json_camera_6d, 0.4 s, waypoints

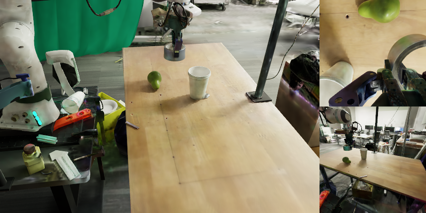R 69 -226 1108, -2 81 58, -10 -58 81, 11. Camera 612, 0 -81 -59
{"arm": {"position": [0.069, -0.226, 1.108], "rotation": [-0.995, 0.043, -0.088, -0.096, -0.581, 0.808], "gripper": 0.011}}

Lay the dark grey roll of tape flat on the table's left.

{"arm": {"position": [0.047, -0.244, 1.223], "rotation": [-0.999, 0.017, -0.036, -0.039, -0.587, 0.809], "gripper": 0.000}}
